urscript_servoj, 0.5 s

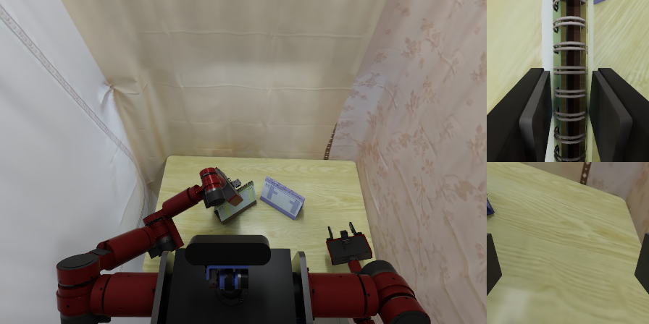R joints 53 -93 77 115 -50 -14 -154, 291 -424 105, 93 2 -37, 12 -96 26, 78. L joints -129 -116 150 -82 -19 101 -16, 426 20 165, 20 -28 -94, -83 -56 0, 21. Camera -97 -36 1229, 54 1 -84, 0 -100 -1
servoj([0.9193, -1.6209, 1.3459, 2.0074, -0.8769, -0.2434, -2.6843]) # right
rq_move(1) # right
servoj([-2.2449, -2.0166, 2.6152, -1.4255, -0.3301, 1.7562, -0.2804]) # left
rq_move(186) # left

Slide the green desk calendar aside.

servoj([-2.1853, -1.9740, 2.6111, -1.5773, -0.3596, 1.8302, -0.1388]) # left
rq_move(200) # left
